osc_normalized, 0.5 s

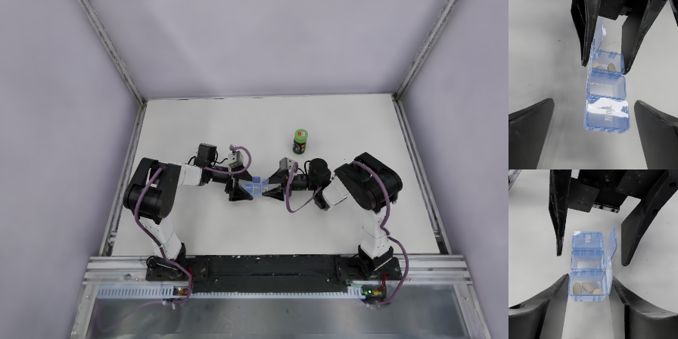R 262 17 72, 3 100 -6, 100 -3 -1, 41. L 274 68 55, -7 -96 -26, -95 -2 30, 86. Camera -169 19 955, 50 4 -87, 0 -100 -4

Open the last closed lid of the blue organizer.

[0.001, 0.001, 0.002, 0.003, -0.008, -0.004, 1.00, 0.133, 0.001, 0.099, -0.015, -0.058, -0.039, -0.99]
